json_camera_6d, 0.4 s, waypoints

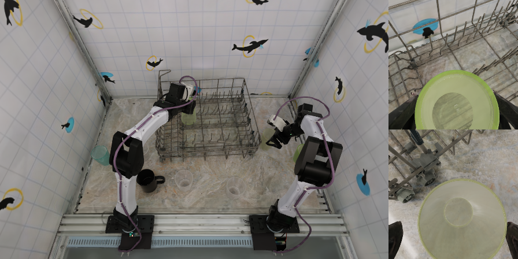R 385 35 1013, -39 26 88, 59 -66 46, 95. L -29 -132 1027, 34 -21 92, 90 33 -26, 64. Camera 971, -2 -57 -82
{"right": {"position": [0.385, 0.035, 1.013], "rotation": [-0.704, -0.702, -0.109, 0.592, -0.665, 0.456], "gripper": 0.095}, "left": {"position": [-0.029, -0.132, 1.027], "rotation": [0.251, -0.919, -0.303, 0.905, 0.334, -0.265], "gripper": 0.064}}

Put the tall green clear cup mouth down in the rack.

{"right": {"position": [0.379, 0.029, 1.028], "rotation": [-0.709, -0.698, -0.098, 0.590, -0.664, 0.460], "gripper": 0.096}, "left": {"position": [-0.027, -0.131, 1.024], "rotation": [0.230, -0.914, -0.333, 0.904, 0.327, -0.275], "gripper": 0.059}}
